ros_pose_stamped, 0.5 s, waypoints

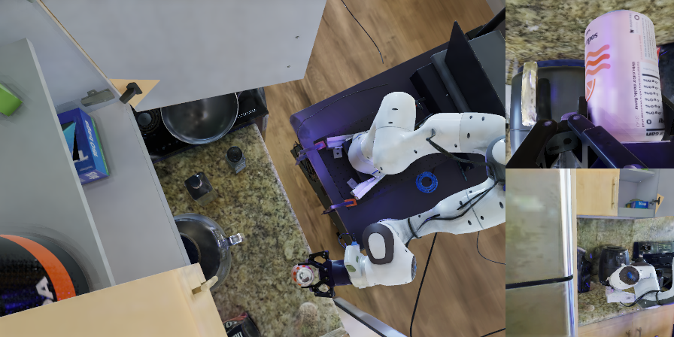R 437 266 87, 80 -28 -53, 33 94 0, 65. Camera 540 116 1469, -8 -17 -98, -90 44 0
pose: {position: {x: 0.4369, y: 0.2664, z: 0.0870}, orientation: {x: 0.147, y: 0.863, z: -0.084, w: 0.476}}
gripper: {position: 0.0652}

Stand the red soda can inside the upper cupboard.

pose: {position: {x: 0.4790, y: 0.1988, z: 0.2502}, orientation: {x: 0.237, y: 0.842, z: -0.133, w: 0.466}}
gripper: {position: 0.0648}
